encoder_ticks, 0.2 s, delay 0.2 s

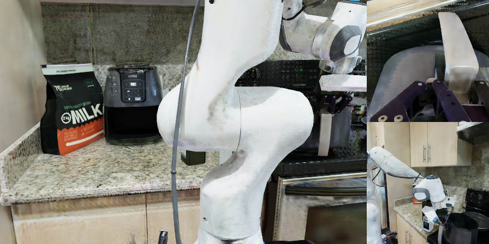R joints -6 -10 -45 -137 9 145 -45, 367 -396 180, 30 -6 -95, 24 97 2, 30. Camera -454 139 398, 96 -11 -25, -12 -99 0
1985,1937,1540,484,2152,3699,1536,30

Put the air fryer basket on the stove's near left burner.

2010,1939,1524,473,2165,3716,1533,0
